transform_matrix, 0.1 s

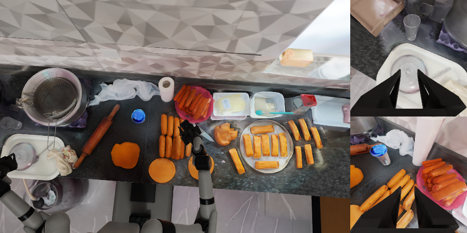R 525 -267 142, 59 55 -59, 68 -73 0, 30. L 319 601 116, 61 29 -74, 43 -91 -1, 39. Camera 347 -238 1289, 19 1 -98, 6 -100 0
right matrix: 0.431 0.682 0.591 0.525 0.406 -0.732 0.548 -0.267 0.806 0.004 -0.592 0.142; gripper: 0.030
left matrix: 0.670 0.425 0.609 0.319 0.309 -0.905 0.291 0.601 0.675 -0.007 -0.738 0.116; gripper: 0.039

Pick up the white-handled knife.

right matrix: 0.409 0.736 0.539 0.521 0.440 -0.677 0.590 -0.330 0.800 -0.004 -0.601 0.116
left matrix: 0.668 0.420 0.614 0.318 0.308 -0.908 0.286 0.600 0.678 -0.002 -0.735 0.116; gripper: 0.040
